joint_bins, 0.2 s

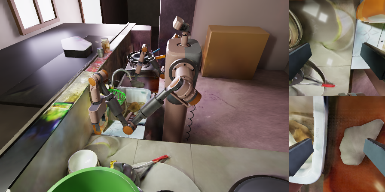R joints 119 -77 -84 -117 19 130 -1, 392 -367 243, 29 6 -96, 10 -99 -4, 78. L joints -129 -87 101 -112 -16 149 -19, 451 417 343, 1 0 -100, -2 -100 0, 78. Camera 92 1125 1059, 12 -82 -56, -99 -14 0

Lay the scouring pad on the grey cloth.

123 107 104 151 126 92 119 255 128 128 128 128 128 128 128 255
